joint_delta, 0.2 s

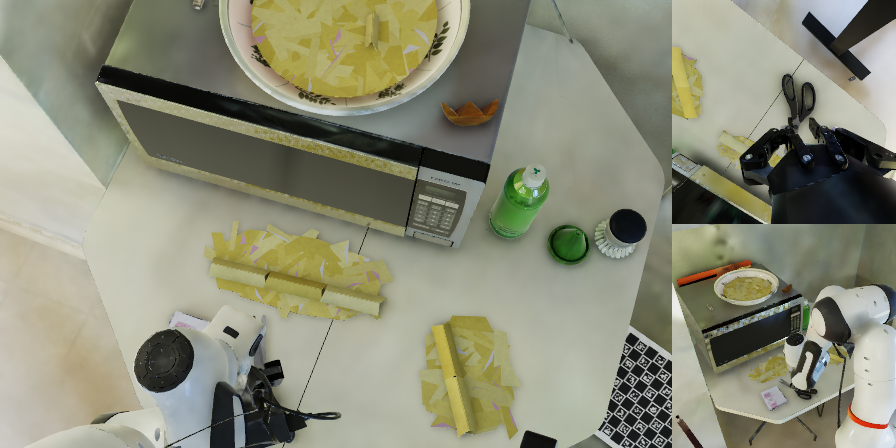R joints 1 18 -6 -146 -35 170 -9, 460 -20 60, 10 -14 -99, -61 78 -17, 36. Camera 372 -212 1218, 31 14 -94, 38 -92 -2

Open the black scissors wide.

R499501490494491510496499
